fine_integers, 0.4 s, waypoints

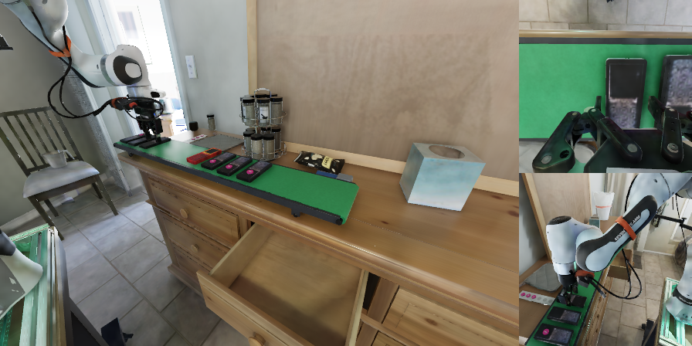R 483 328 64, -2 -1 -100, -24 97 -1, 67. Camera 250 -611 335, 59 66 -47, 73 -68 -4
48252,32842,6378,3838,-30946,128,6701

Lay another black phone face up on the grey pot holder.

48311,32973,5806,3832,-31138,-45,6674
